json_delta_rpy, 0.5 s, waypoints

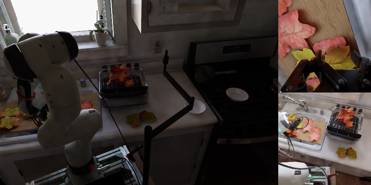R 388 87 70, 17 -14 -98, -76 61 -22, 70. Camera -635 10 936, 71 -35 -61, -44 -90 1

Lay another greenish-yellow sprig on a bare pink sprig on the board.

{"arm": {"position": {"x": -9.7, "y": -30.3, "z": 78.3}, "rotation": {"roll": 0.0, "pitch": 3.4, "yaw": -4.1}, "grip": 0.89}}
